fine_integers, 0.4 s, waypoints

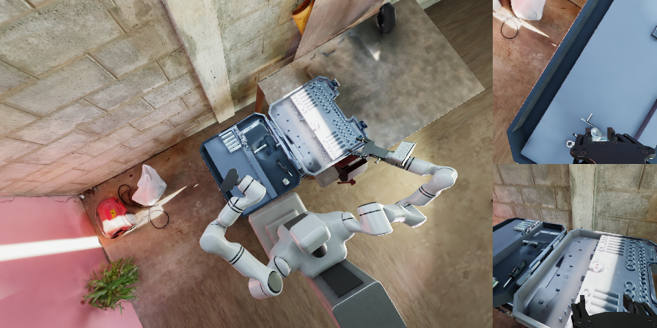R 238 -415 168, 74 32 -59, 38 -92 -2, 62. L 324 104 76, 1 0 -100, 52 -86 1, 31. Camera 320 122 1086, 11 -6 -99, -51 -86 0
23828,-41482,16785,-25862,-4985,-13146,6200,32394,10386,7605,30199,8438,96,3125

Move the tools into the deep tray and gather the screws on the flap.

23828,-41482,16785,-25862,-4985,-13146,6200,32328,10404,6234,30211,8426,47,0
